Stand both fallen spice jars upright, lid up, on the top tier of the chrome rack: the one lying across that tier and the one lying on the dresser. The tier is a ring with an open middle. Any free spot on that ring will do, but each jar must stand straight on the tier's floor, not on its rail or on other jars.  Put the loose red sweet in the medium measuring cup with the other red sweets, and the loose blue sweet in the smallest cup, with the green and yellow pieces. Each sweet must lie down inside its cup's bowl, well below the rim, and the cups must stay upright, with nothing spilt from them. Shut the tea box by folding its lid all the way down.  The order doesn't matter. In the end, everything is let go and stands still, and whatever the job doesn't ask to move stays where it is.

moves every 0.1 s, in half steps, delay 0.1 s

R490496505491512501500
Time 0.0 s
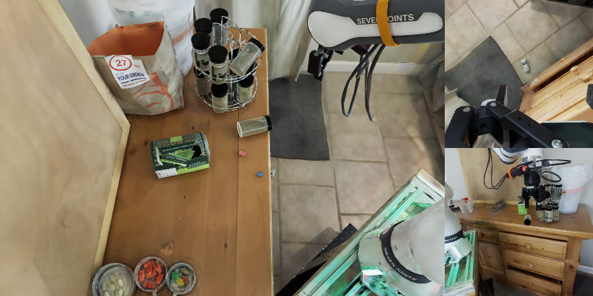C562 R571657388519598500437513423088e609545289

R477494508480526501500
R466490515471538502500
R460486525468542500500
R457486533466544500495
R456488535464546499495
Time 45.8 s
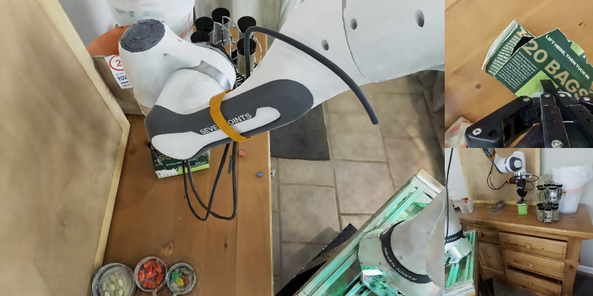C562 R478673341500600499441499419001e578553301

R570420508500502500509
R583432507498500499506
R601458505496500499506
R609480502494498500509
R603494500494496500509
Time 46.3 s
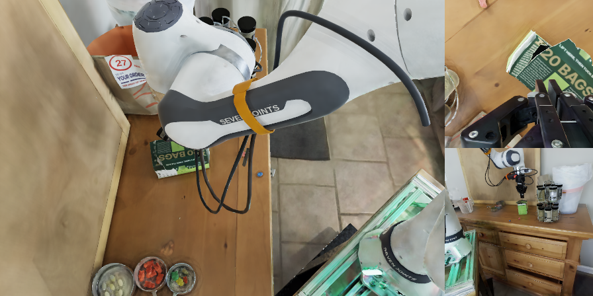C562 R486664343500600502440501420012e586550296

R599512500495496502510
R590526501497496503506
R579532501496496505505
R575542501496496505512
R570548502496496505512
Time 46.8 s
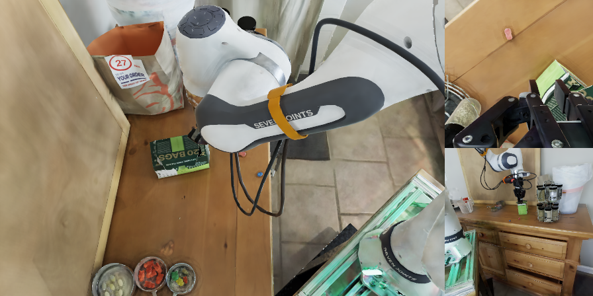C562 R501669345502600501440502420025e592547293

R565550504496496505509
R549534502496498505500
R542526503496498505500
R533520502496498505500
R531518503496496505500
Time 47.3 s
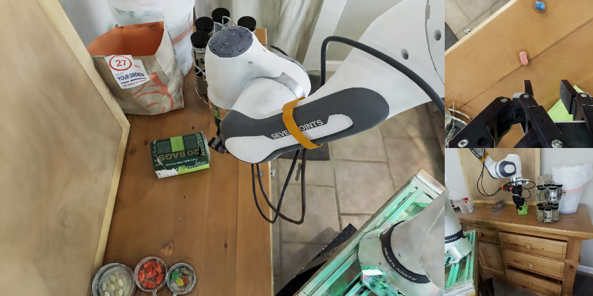C562 R511680345502600500440501420036e594547293

R528516505496496505500
R524514505
R519510505
R515508506
R515508506
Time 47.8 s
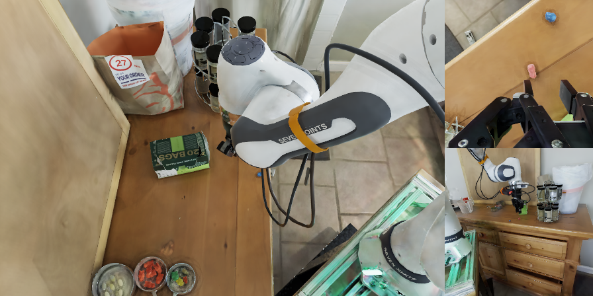C562 R516684345501600500440501420036e594547293

R514508508
R512508507
R508504507
R504500506
R502498507
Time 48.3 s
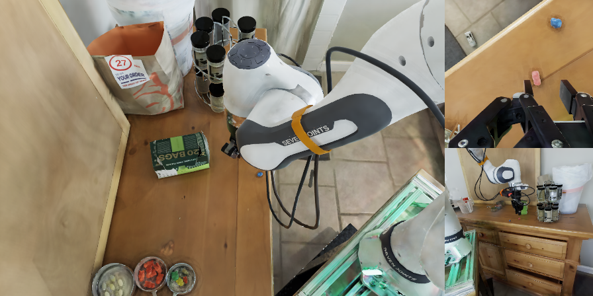C562 R518686345501600500440501420036e594547294

R502496507
R502496507
R502496507
R502496507
R500496504
hold
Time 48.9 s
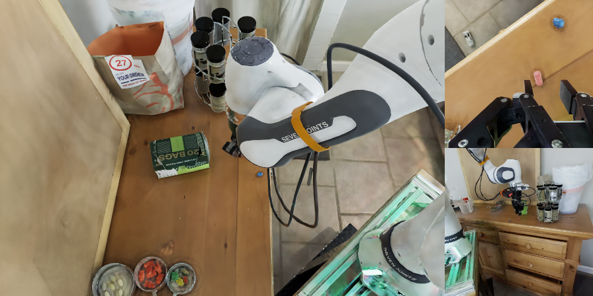C562 R518686346500600499441499419036e594547294

hold
R498496499
hold
hold
hold
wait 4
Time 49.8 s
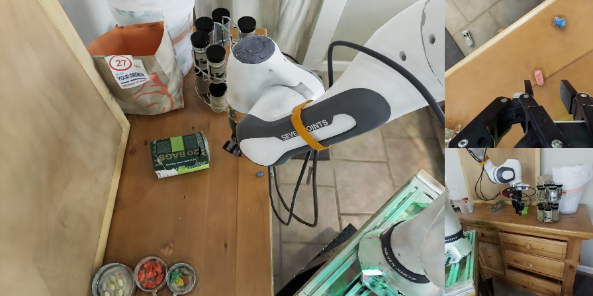C562 R518686346499600499441499419036e594547294

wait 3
R501520498501496498500
R502534501501492498500
R502544501501490498500
R503552503501488498500
R503548503501490498500
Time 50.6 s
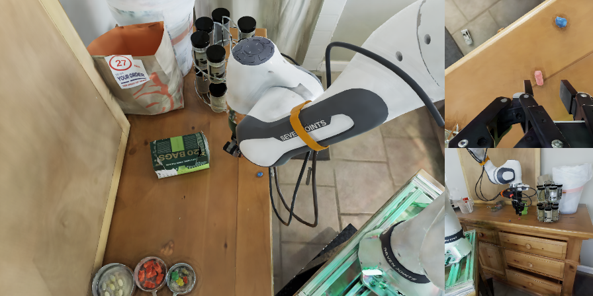C562 R518688346499600498443498418036e593547295

R505544504503492499500
R505540504503494499500
R506536507
R507536505
R509536506
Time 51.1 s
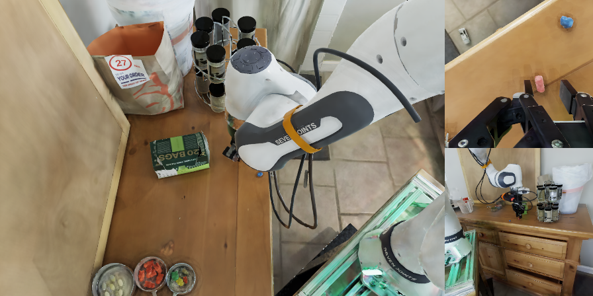C562 R517693346499600498445498416036e590549298

R509532506
R509526506
R509520506
R508516507
R508514507
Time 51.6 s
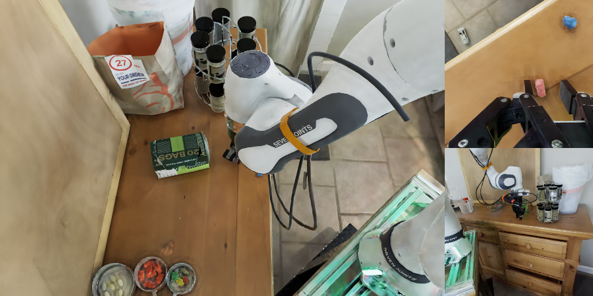C562 R517695346499600498446498416036e588549299

R509514506
R507510503
R500500500
hold
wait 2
R500498500500502500488
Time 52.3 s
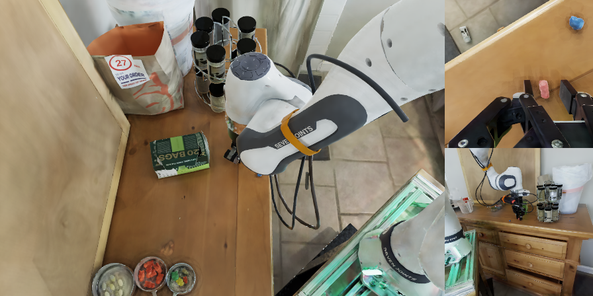C562 R518696347500600499447499415036e588550300

R501498498500504500488
R503498499500504500483
R503500499500502500492
R503500499500502500486
R503500499500500500493
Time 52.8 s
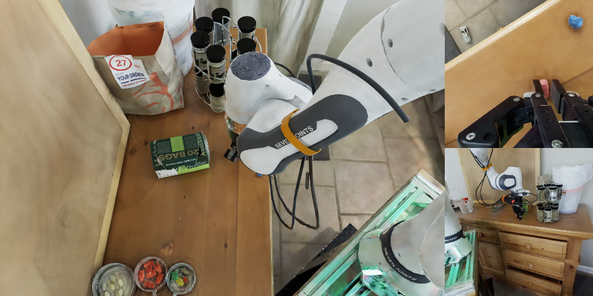C562 R518696347500600499446499416016e588550300

R503500499500500500486
R503500499500500500492
R501500498500500500493
R501500498500500500494
R501500498500500500494
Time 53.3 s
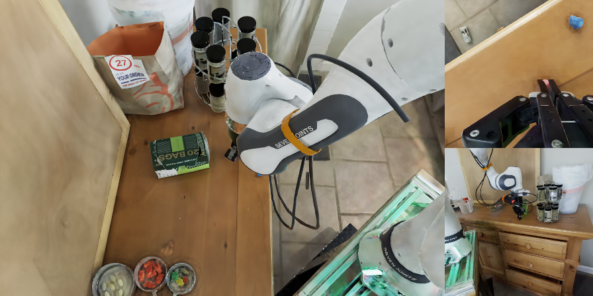C562 R518696347500600499446499416007e588549299

R501500498500500500494
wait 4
R497460492
R494420487500496500494
R478416463500488500494
R460422437498480499494
R453440424498476499494
R446462412496474499494
R444474412496472500494
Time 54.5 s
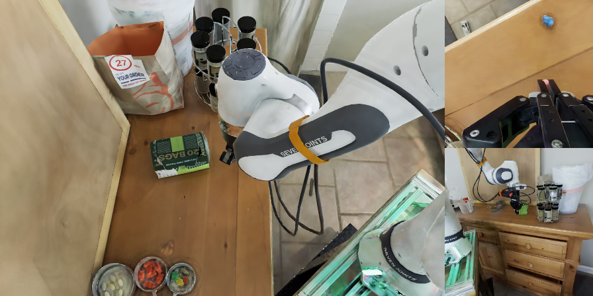C562 R514687341500600501452501412006e593547293

R442480413494472500494
R456482436494478500494
R452482436494478500494
R446480434494476498494
R438480422494472498494
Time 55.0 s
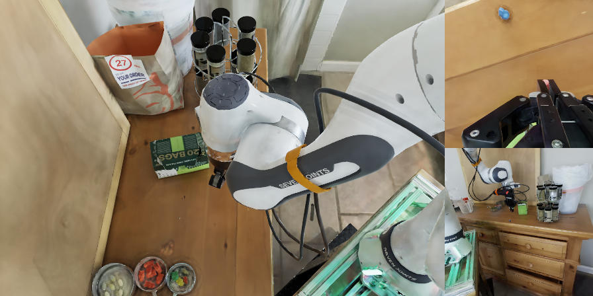C562 R506685327499600502466501406006e592547290

R447482438494476498494
R444486435494474498494
R442490434493472497494
R435490423493470495494
R444492440493476495494
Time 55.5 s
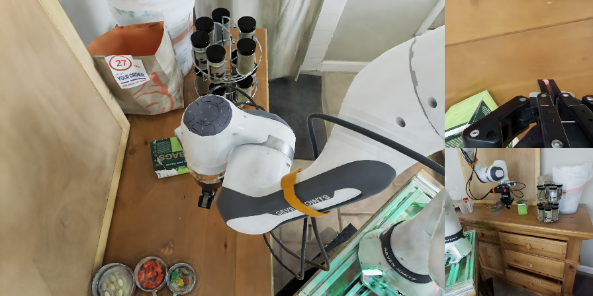C562 R498683315499600502479501402006e591547288

R441492436495474496494
R440492434495472496494
R433490424495468496494
R444492440495476496494
R443492437495474496494
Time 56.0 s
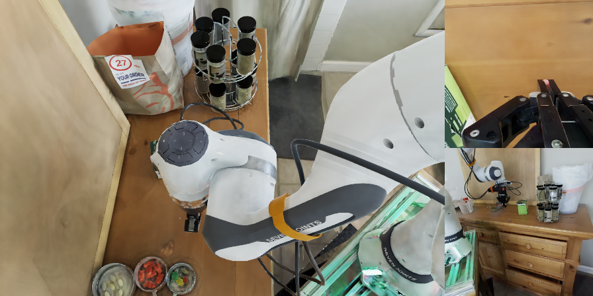C562 R490683302498600500493500400006e587548288

R441492436498472495494
R435490425498468495494
R444492440498474495494
R441492436496474494494
R440492434498472495494
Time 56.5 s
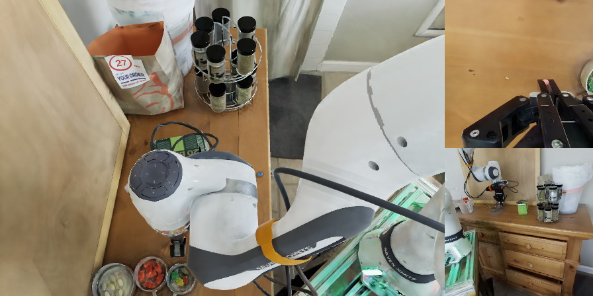C562 R483682290498600500507500400006e582550288

R436492428498470495494
R443492437497476497494
R447494443496478494494
R454494454496480494494
R456492459498480495494
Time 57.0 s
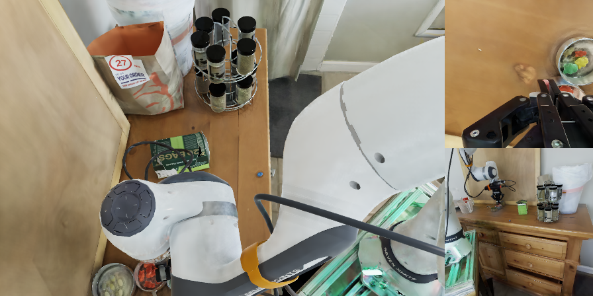C562 R475682280499600500519501402006e576552289

R459492462498482495494
R464494465498484495494
R469494471498486495494
R472494474498486495494
R473494476498486495494
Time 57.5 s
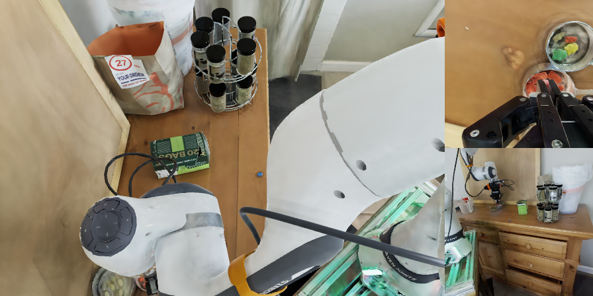C562 R471681274499600500525500403006e573554289

R473492475497486497494
R473492475497488497494
R478492480498490495494
R482492486498492495494
R485494490498492495494
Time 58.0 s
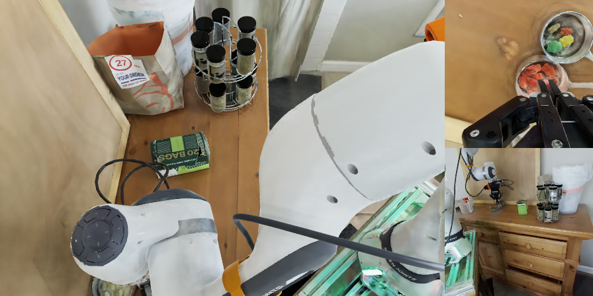C562 R469681271499600500529500404006e571555289

R486494492498492495494
R486494492498492495494
R486494492500494496494
R488494493
R492496493
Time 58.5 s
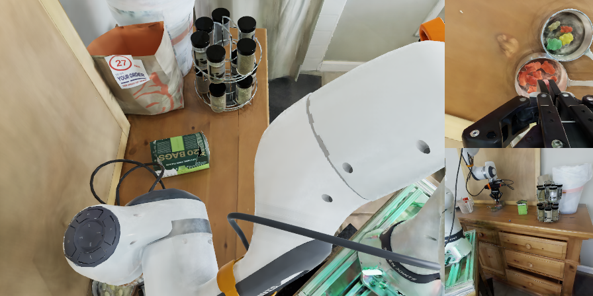C562 R468681271500600500531500405006e570555289

R495500496
hold
hold
hold
hold
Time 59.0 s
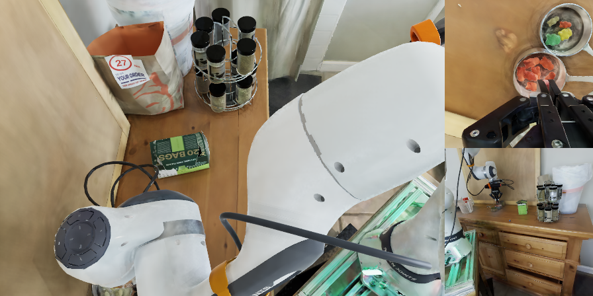C562 R467681270501600499532499405006e568556290

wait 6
R503520499
R504542495
R504558495
R502570494
R499554497497504503514
R497536497499504504513
R496518499499504504513
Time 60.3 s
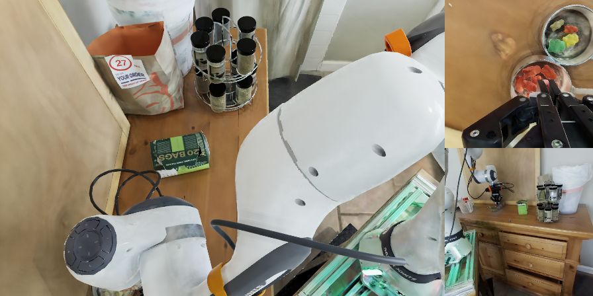C562 R468689270503600499534499406011e565558291

R496508499500504504500
R496504499500504504500
R496504499500504504500
R498504499
R500506500
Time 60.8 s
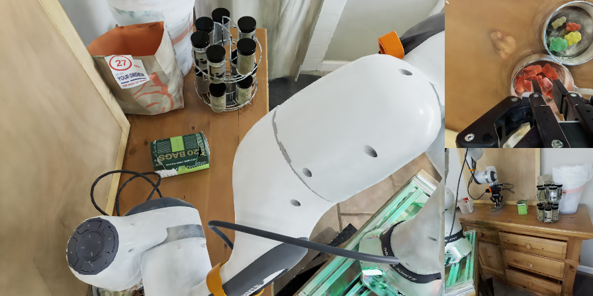C562 R467690270502600499533499406020e564559291

R502504501
hold
hold
R500454500
R500408500
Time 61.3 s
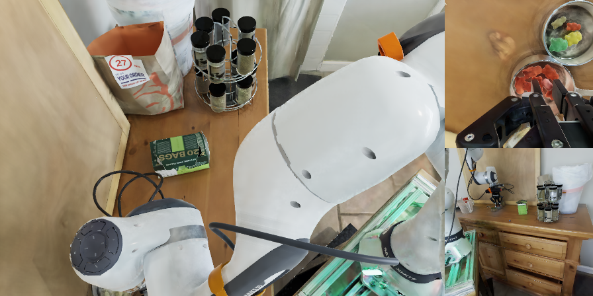C562 R467690270501600499532499405020e564559291

R522406521
R549418540
R561446547
R578476558495496496500
R587492562496496494500
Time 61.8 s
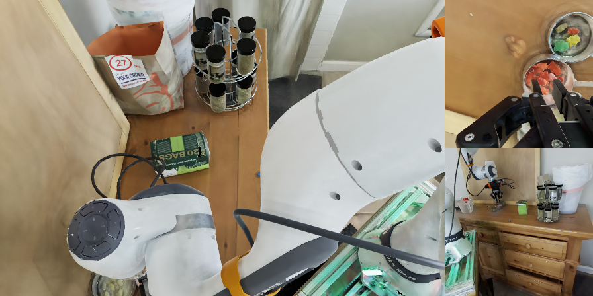C562 R469679275499600501531501405020e572554289

R591500564495496496500
R568496546
R566496545496496500506
R567494550497496501506
R574496559497496501505
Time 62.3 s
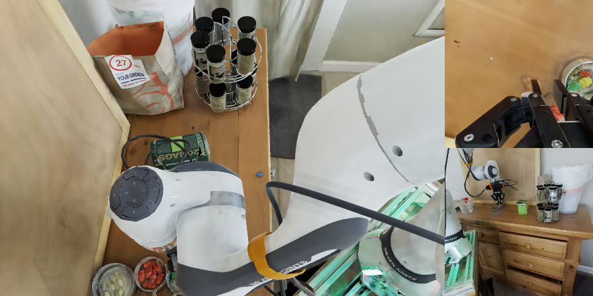C562 R481681285501600500531500405023e581550288

R559494547
R562494550497496503508
R566494551495496502508
R573496561495496502506
R557494546
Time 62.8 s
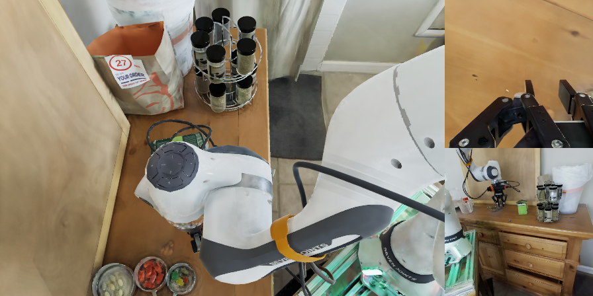C562 R492682295501600500531500405034e588548286

R558494549
R562496550
R569498559
R555496547
R558494549
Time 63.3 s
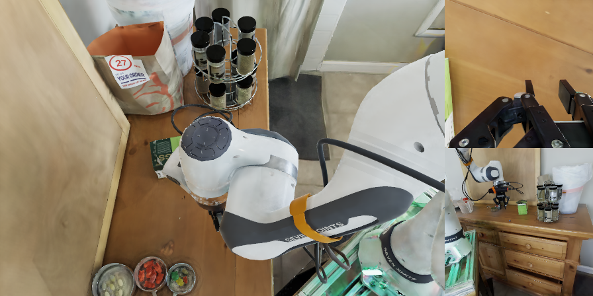C562 R501683304502600500530499405034e593547285

R559494551
R569496559
R553496546
R556496550
R558496550
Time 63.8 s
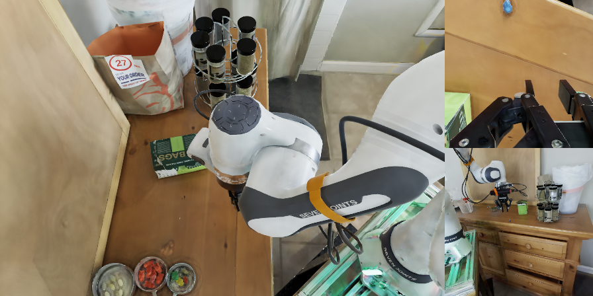C562 R513685315502600500530499405034e599546284

R562498556
R553496546
R546496542
R540494535
R535494531499494504500
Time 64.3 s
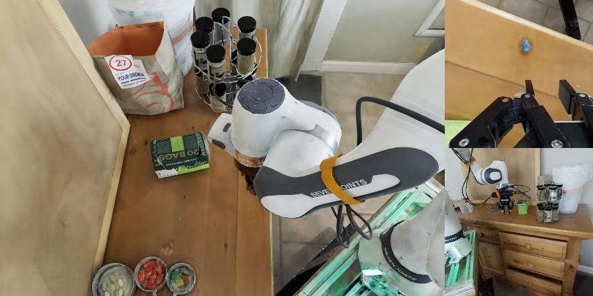C562 R522686324502600499530499405034e603545284

R531494529
R528494526
R524492522
R522492520
R519492518
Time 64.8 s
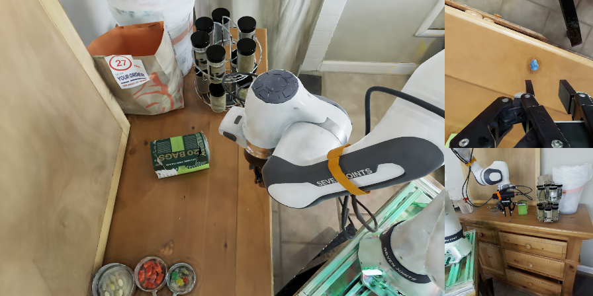C562 R527686328501600499531499405034e604545284

R519492518
R518492520
R515492517
R512492513
R509492510
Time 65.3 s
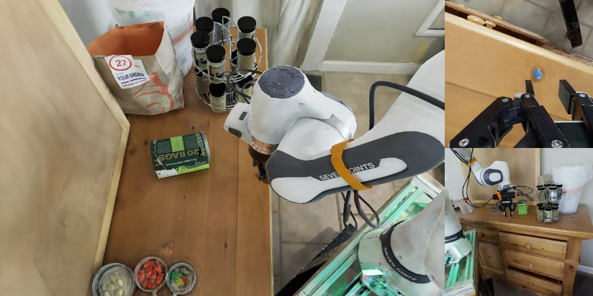C562 R529687330501600499531498405034e605545284

R506492507
R504492506
R502494501
R501496498
R500498496
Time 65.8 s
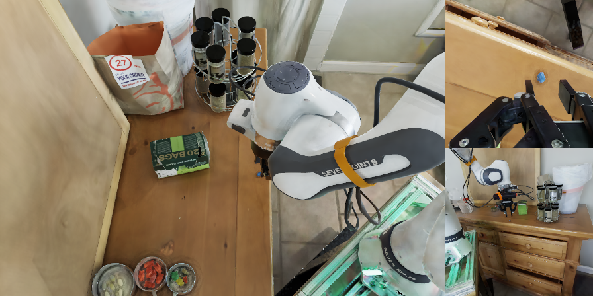C562 R530686332500600499533499406034e606545283

R500500496
hold
hold
hold
hold
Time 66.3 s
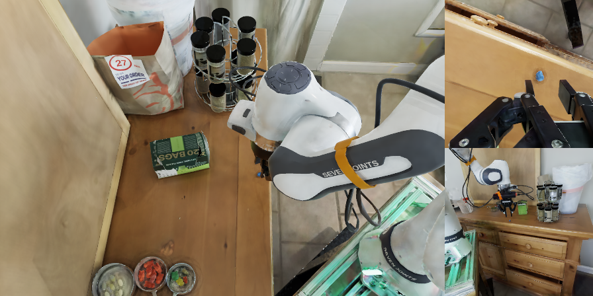C562 R530685332500600499533499406034e606545282

R500518500
R500532500
R500544500
R495548502
R494546504
R492540505
R492536505
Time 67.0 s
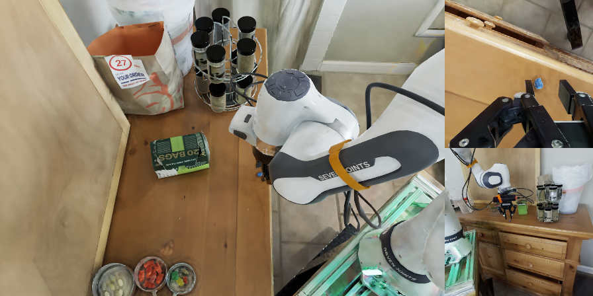C562 R531690331500600498533498406034e603545285

R492532505
R492532505
R493532506
R493526506
R493520506
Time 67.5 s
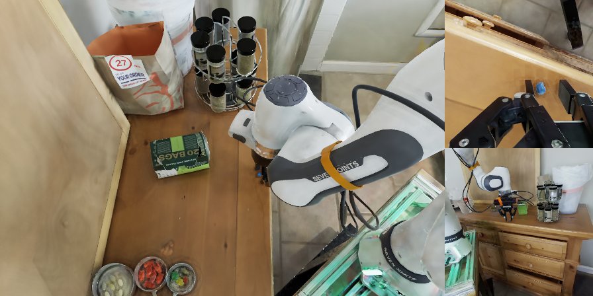C562 R531694331500600498533498405034e600546288

R493516506
R493512506
R493510506
R495510507
R496508505
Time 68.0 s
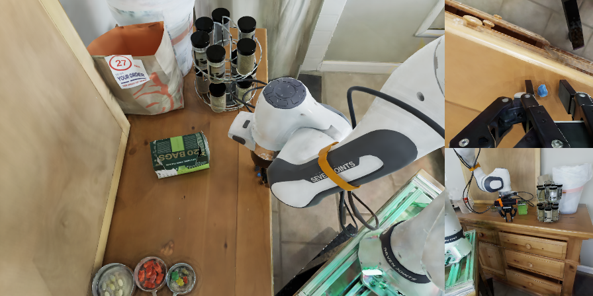C562 R530696331500600498533498406034e598546289

R497504503
R497504503
R497504501
R497504501
R497504501
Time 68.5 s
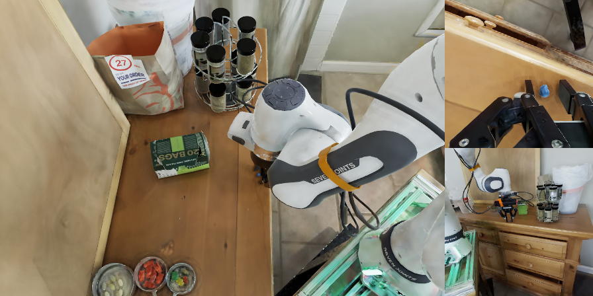C562 R530696332500600499533499406034e598546289

R497504501
R498504499
R498504499
R500504500
R500504500
R500504500
R500502500499500497490
R500498500499500497490
R501500498499500497485
R503500497499500497492
